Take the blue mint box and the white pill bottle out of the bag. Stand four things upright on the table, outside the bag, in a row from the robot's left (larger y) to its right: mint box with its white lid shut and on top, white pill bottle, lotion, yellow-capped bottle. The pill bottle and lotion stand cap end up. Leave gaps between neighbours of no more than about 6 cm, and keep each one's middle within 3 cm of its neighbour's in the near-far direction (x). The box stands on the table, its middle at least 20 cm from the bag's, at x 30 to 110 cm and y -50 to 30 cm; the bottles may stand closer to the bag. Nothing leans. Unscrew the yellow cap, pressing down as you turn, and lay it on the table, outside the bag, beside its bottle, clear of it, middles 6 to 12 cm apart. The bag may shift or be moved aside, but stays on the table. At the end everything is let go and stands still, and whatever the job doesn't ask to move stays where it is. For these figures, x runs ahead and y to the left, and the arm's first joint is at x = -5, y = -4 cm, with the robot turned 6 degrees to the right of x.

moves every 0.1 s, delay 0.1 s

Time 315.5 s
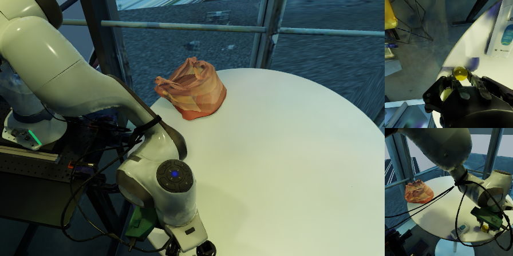C551 R491715326500600499526501597041e410585384

R500502502501500500520
R500502502501500500520
R500501502501500500513
R500500503
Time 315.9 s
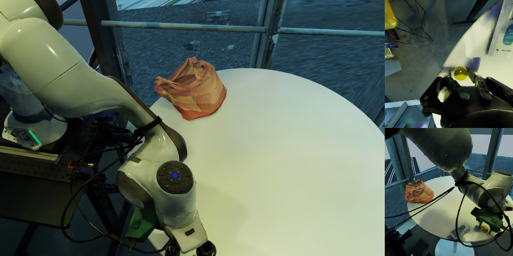C551 R491715325500600499526501596058e410585384

R500499503
R500499503
R500499503
R500499503
R500499503
R500499503
R500499503
R500487503
R500476504
R492462511501500499511
R485449519500501499511
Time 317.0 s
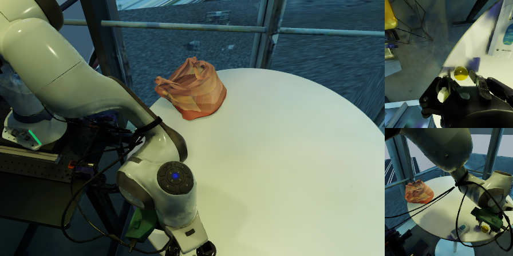C551 R491715325500600500527500596062e409584385

R467442536500503497509
R450440553499505495500
R435446567498507494500
R426451573497508493500
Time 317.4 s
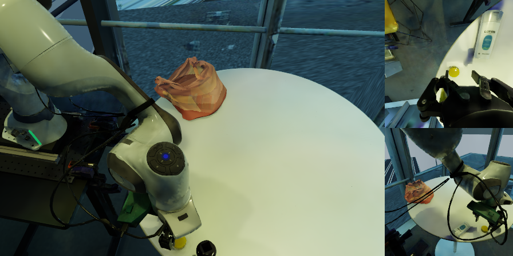C551 R487704332502600500530499596072e403576391

R424459572497507493500
R427465568496506494500
R437472555496505495500
R447477544496503496500
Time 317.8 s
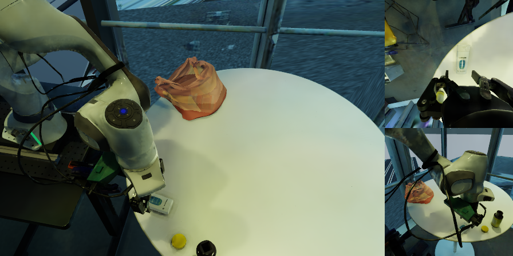C551 R471695350507600500535498594072e389562407

R463482529497502497500
R476487517497501498500
R485490509497500498500
R491493505498500498500
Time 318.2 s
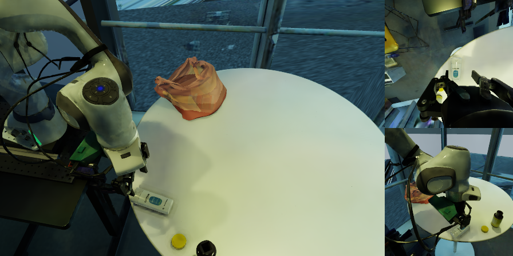C551 R461691359508600498537499593072e380557417

R493494504498500498500
R493494503498500498500
R493494503
R494494502
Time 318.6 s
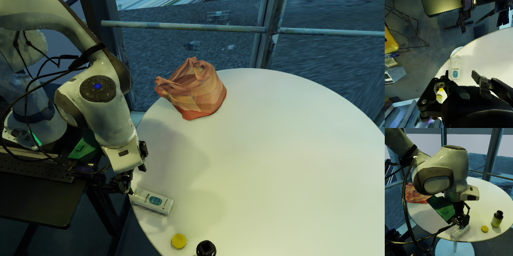C551 R461691359509600497537499593072e379557418

R496496501
R498498500
hold
R501501499
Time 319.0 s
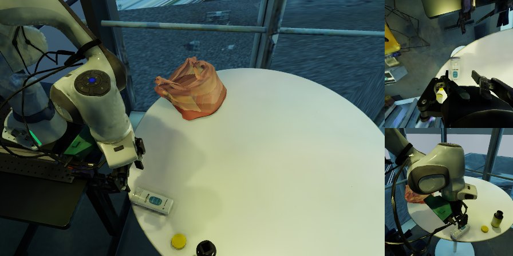C551 R459689360510599496538500593072e377556421

R502502499
R502502499
R502502499
R502502499
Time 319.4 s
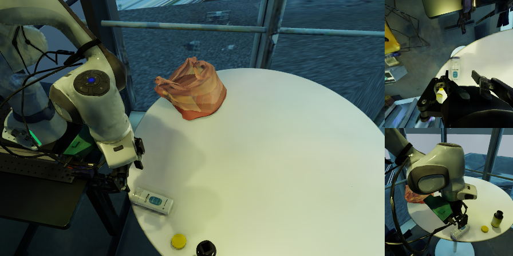C551 R459689360510599496537500593072e377556421

R502502499
R502502499
R502501499
R502501499
R502500499
R502499498
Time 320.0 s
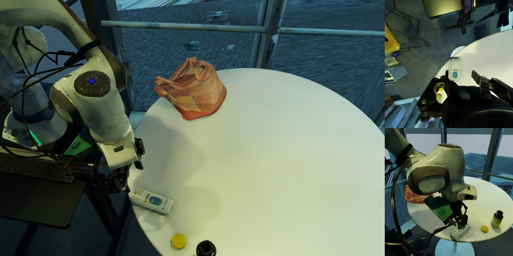C551 R459690360510599496537500593072e377556420

R502499498
hold
hold
hold
hold
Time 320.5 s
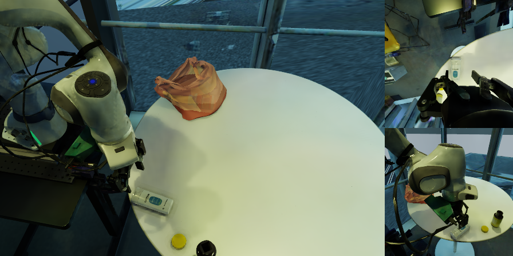C551 R460690359510599496537500593072e378556419

hold
R501511498
R503523496500498500500
R505537495
R506544494500496500500
R505544493499496501500
R504534493499497501500
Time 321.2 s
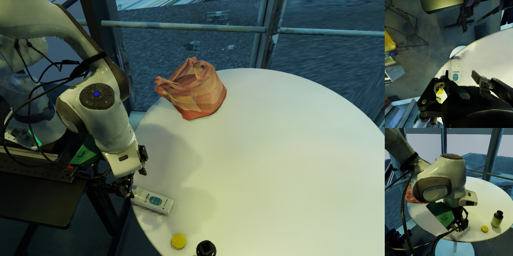C551 R461698359510599498536499593072e382558414

R504528493
R504521494
R504518495
R503515496
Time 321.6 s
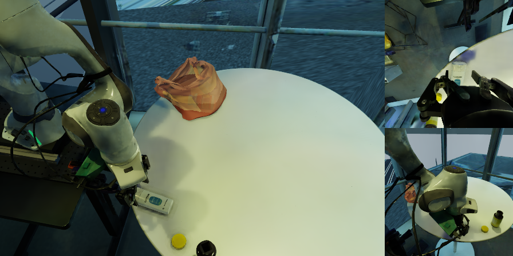C551 R462707358510599498533498594072e388561407

R503513497
R502509498
R502508498
R502508499
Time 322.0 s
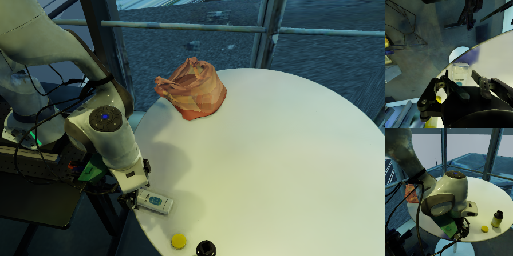C551 R462711358510599499533498594072e390563404

R502509499
R502509499
R502507499
R502504499
